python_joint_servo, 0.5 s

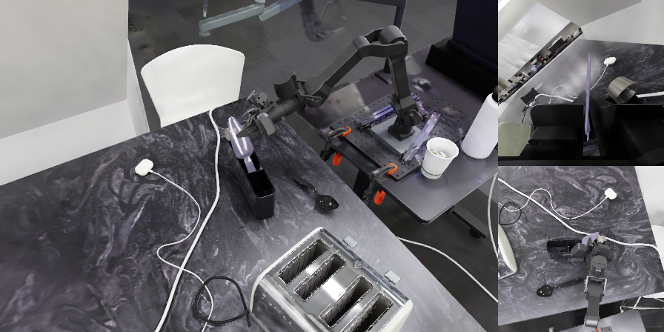R joints -23 115 64 31 -15 31, 524 -176 169, 93 -12 -34, -30 -77 -57, 1. Camera 974 548 981, -37 -56 -74, -84 55 1
arm.servo_j([-0.406, 2.002, 1.110, 0.536, -0.265, 0.548])
arm.gripper.move(0.001)

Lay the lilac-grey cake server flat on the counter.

arm.servo_j([-0.468, 1.899, 1.349, 0.195, -0.326, 0.524])
arm.gripper.move(0.000)
